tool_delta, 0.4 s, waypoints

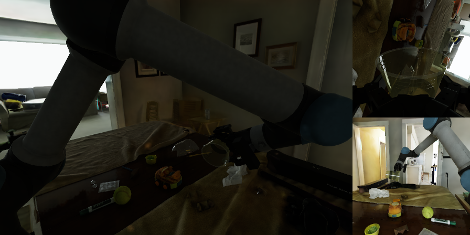R 143 274 564, -58 51 64, -55 -82 15, 85. Camera 477, 0 26 96, 100 2 0

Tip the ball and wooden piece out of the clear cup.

R503502509500505501500
